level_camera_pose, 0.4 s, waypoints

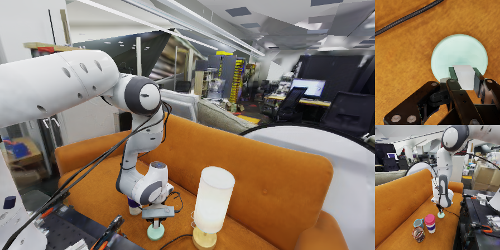R -105 739 558, -1 100 -6, -99 -2 -15, 25. Camera 799, 2 34 94, 100 -7 0
R474685390499600494401498485025

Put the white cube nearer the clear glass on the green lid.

R474688388499600494401498484000
